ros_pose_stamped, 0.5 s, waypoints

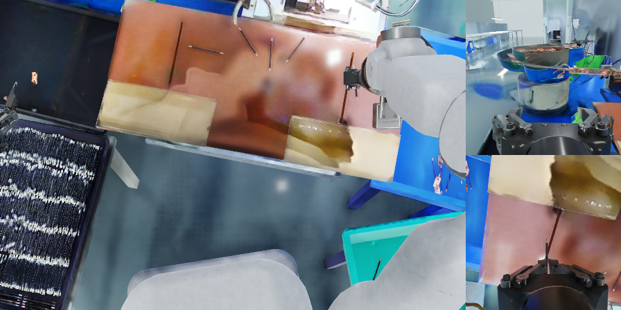R 479 -357 54, 32 -3 -95, 12 99 1, 4. L 541 326 154, 93 -25 -27, -26 -96 -1, 88. Camera 85 -47 1136, 25 -4 -97, -15 -99 0
right_pose: {position: {x: 0.4785, y: -0.3570, z: 0.0539}, orientation: {x: 0.058, y: 0.985, z: -0.006, w: 0.161}}
right_gripper: {position: 0.0035}
left_pose: {position: {x: 0.5405, y: 0.3261, z: 0.1536}, orientation: {x: 0.790, y: -0.107, z: 0.599, w: 0.078}}
left_gripper: {position: 0.0878}

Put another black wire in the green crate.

right_pose: {position: {x: 0.2839, y: -0.3966, z: 0.0570}, orientation: {x: 0.119, y: 0.990, z: 0.000, w: 0.074}}
right_gripper: {position: 0.0000}
